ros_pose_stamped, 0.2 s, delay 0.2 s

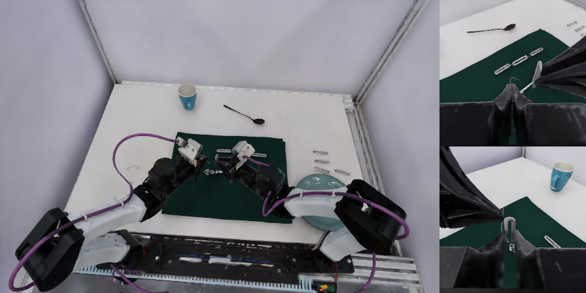R 273 25 179, 64 76 -2, 76 -65 1, 12. L 284 75 175, 78 -61 -16, -61 -79 0, 1. Camera -162 28 930, 55 0 -84, 1 -100 1
right_pose: {position: {x: 0.2728, y: 0.0255, z: 0.1794}, orientation: {x: -0.646, y: -0.302, z: -0.636, w: 0.293}}
right_gripper: {position: 0.0121}
left_pose: {position: {x: 0.2842, y: 0.0754, z: 0.1749}, orientation: {x: 0.720, y: -0.246, z: 0.614, w: 0.211}}
left_gripper: {position: 0.0009}

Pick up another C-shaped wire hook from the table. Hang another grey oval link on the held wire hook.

right_pose: {position: {x: 0.2726, y: 0.0254, z: 0.1780}, orientation: {x: -0.648, y: -0.304, z: -0.634, w: 0.292}}
right_gripper: {position: 0.0052}
left_pose: {position: {x: 0.2867, y: 0.0661, z: 0.2112}, orientation: {x: 0.681, y: -0.243, z: 0.649, w: 0.235}}
left_gripper: {position: 0.0000}
